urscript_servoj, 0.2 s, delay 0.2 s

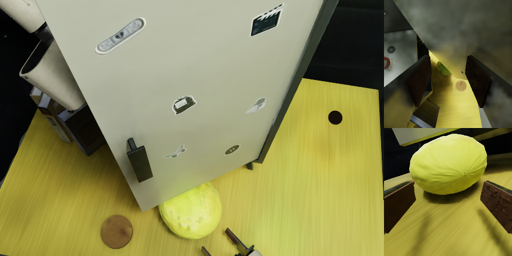R joints -81 59 -70 54 -51 -13, 260 -66 52, 65 75 -11, 72 -66 -20, 84. L joints -31 44 -109 -137 73 31, 361 130 594, -8 -57 -82, -99 13 0, 44. Camera 71 -28 1107, 45 8 -89, 18 -98 0
servoj([-1.4159, 1.0331, -1.2214, 0.9507, -0.8842, -0.2306]) # right
rq_move(0) # right
servoj([-0.5425, 0.7752, -1.8988, -2.3834, 1.2806, 0.5497]) # left
rq_move(122) # left

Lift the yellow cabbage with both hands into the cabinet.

servoj([-1.4757, 1.1423, -1.1560, 1.0870, -0.9520, -0.1857]) # right
servoj([-0.5757, 0.9076, -1.9960, -2.3153, 1.1173, 0.3072]) # left
